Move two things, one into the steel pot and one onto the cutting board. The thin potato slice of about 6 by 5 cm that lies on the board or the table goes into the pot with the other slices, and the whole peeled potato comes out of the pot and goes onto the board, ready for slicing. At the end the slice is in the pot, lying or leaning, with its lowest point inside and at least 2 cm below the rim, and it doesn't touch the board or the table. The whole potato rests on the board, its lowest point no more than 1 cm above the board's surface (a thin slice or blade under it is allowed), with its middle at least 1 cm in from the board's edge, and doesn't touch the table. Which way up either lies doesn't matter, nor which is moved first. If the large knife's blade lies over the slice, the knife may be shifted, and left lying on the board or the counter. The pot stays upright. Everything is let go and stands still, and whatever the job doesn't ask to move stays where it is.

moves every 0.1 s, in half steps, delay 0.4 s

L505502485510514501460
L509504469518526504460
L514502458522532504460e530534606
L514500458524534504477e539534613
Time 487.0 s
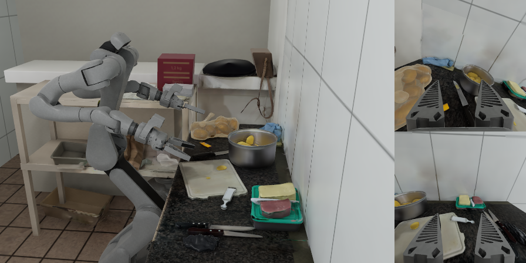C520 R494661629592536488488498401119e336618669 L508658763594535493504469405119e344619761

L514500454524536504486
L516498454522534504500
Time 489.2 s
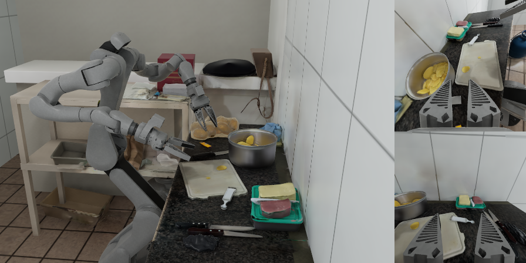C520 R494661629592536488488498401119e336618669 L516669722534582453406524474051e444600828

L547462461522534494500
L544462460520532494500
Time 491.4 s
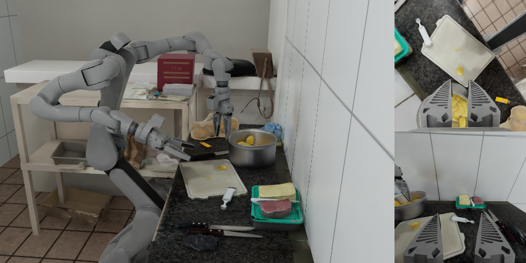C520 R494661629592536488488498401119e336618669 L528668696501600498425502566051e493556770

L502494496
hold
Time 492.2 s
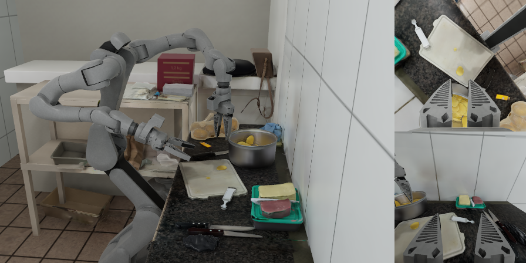C520 R494661629592536488488498401119e336618669 L529669695500600500427500569051e492552765

L498578500
L500554500e504508474
L500554500e501506470
L505554493
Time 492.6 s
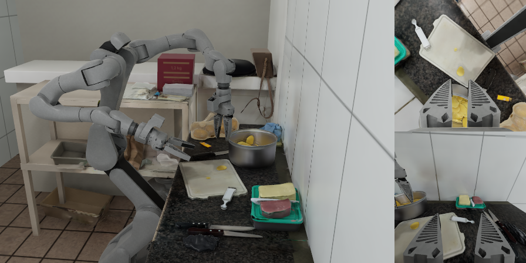C520 R494661629592536488488498401119e336618669 L529673695500600499427500569051e493554764

L502570496
L496554498
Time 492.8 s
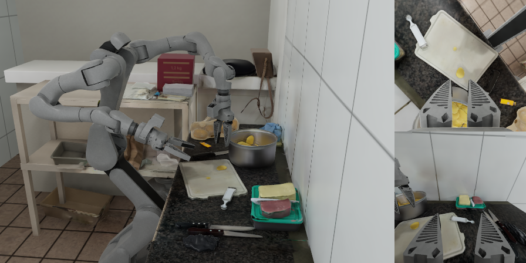C520 R494661629592536488488498401119e336618669 L529682695500600500427500568051e494556761

L498550500
L502550500
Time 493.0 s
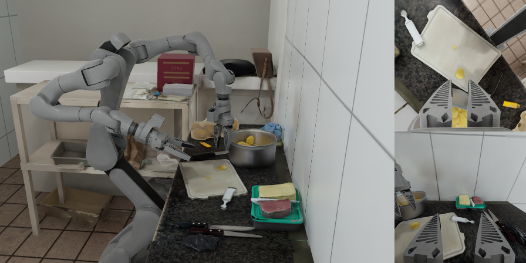C520 R494661629592536488488498401119e336618669 L529685694500600500427501568051e494557760

L500552502
L500538502
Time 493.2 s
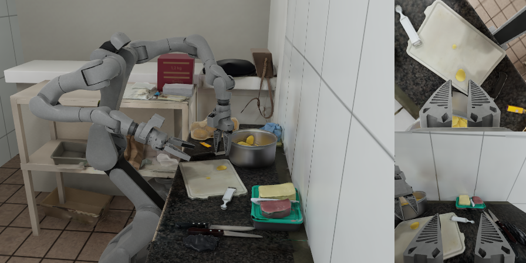C520 R494661629592536488488498401119e336618669 L529692694500600499427500568051e495561758

L500532502e500514484
L502528502e500510484
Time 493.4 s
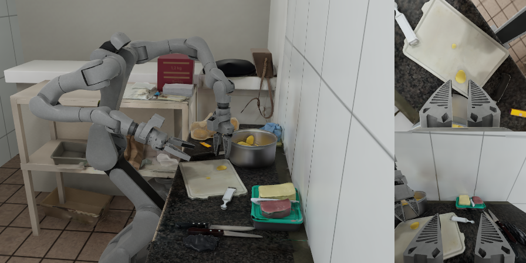C520 R494661629592536488488498401119e336618669 L529697694500600499427500568051e495564757

L500520498
L500516498
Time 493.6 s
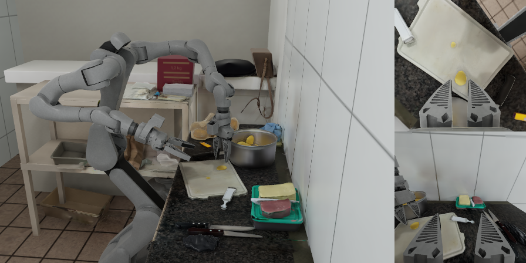C520 R494661629592536488488498401119e336618669 L529699694499600499427500568051e496566756

L496516502
L498516502
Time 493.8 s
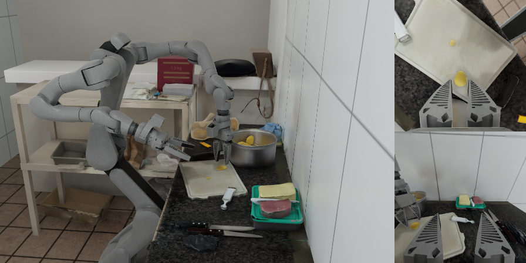C520 R494661629592536488488498401119e336618669 L529702694500600500427500569051e496567755

L500514502
L500516502
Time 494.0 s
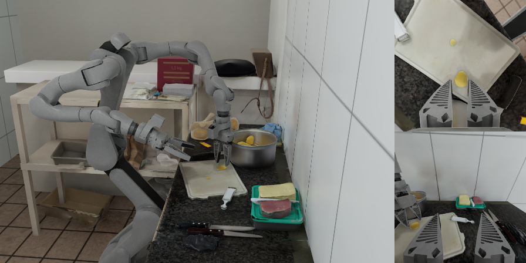C520 R494661629592536488488498401119e336618669 L529704694500600500427500569051e496567755

L500516502
L500510502
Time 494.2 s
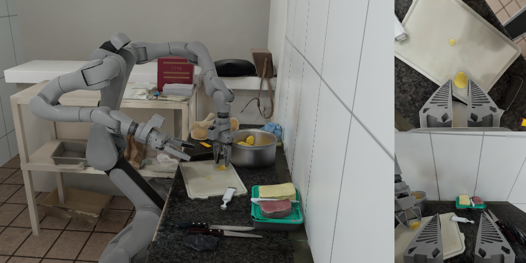C520 R494661629592536488488498401119e336618669 L529705694500600500427500568051e496568754

L500506502
L502504502
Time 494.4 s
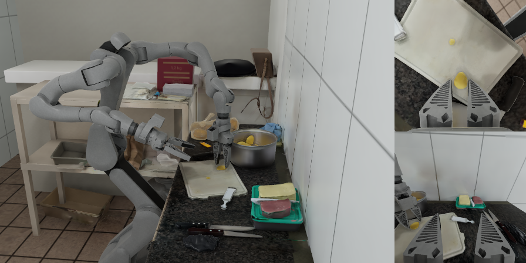C520 R494661629592536488488498401119e336618669 L529706694500600499427500568051e496569754

L502504502
L502502502
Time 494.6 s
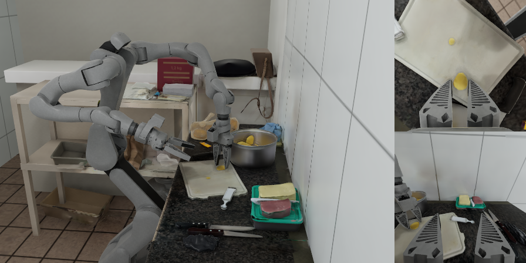C520 R494661629592536488488498401119e336618669 L529707694499600499427500568051e496569754

L502502502
hold
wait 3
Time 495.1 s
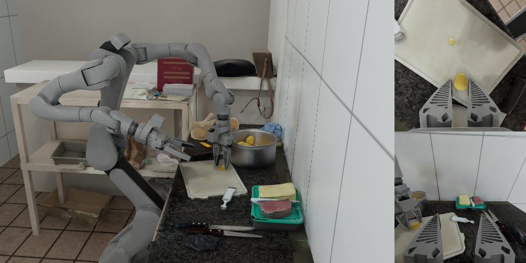C520 R494661629592536488488498401119e336618669 L529707694500600500427500569051e496570754

L500504502
L500508504
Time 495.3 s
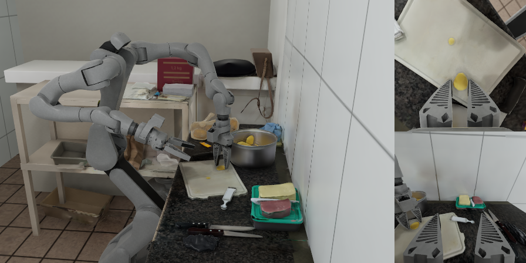C520 R494661629592536488488498401119e336618669 L529707694500600500427500569051e496570754

L502506502
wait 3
L500502500
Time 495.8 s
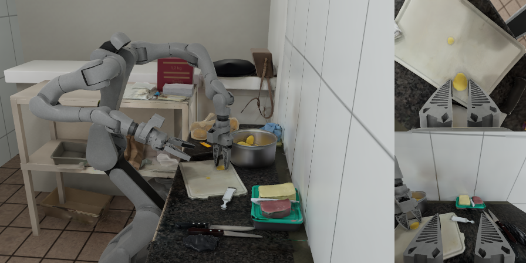C520 R494661629592536488488498401119e336618669 L529708694500600500427500569051e496570754

hold
hold
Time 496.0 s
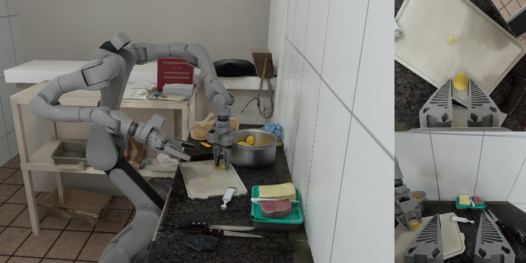C520 R494661629592536488488498401119e336618669 L529708694500600500427500569051e496570754

hold
hold
hold
L500502500
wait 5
L500500500500500500495
L500500500500500500495
L500500500500500500494
L500500500500500500494
L500498500500500500495
L500498500500500500494
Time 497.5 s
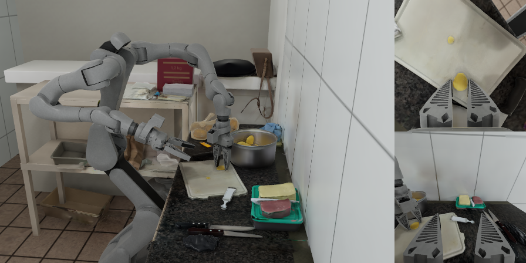C520 R494661629592536488488498401119e336618669 L529708694500600500427500569046e496571754

L500498500500500500494
L500498500500500500495
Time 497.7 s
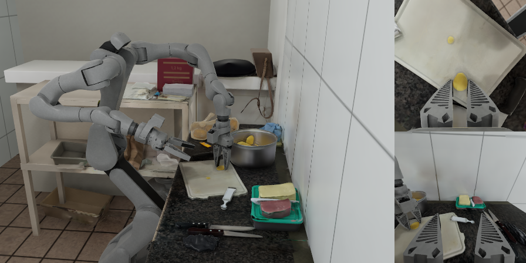C520 R494661629592536488488498401119e336618669 L529708694500600500427500569044e496571754

L500498500500500500495
L500498500500500500507
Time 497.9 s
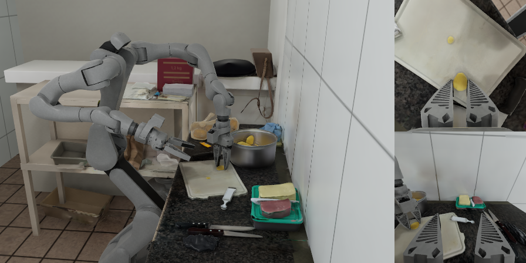C520 R494661629592536488488498401119e336618669 L529708694500600500427500569043e496571754

hold
hold
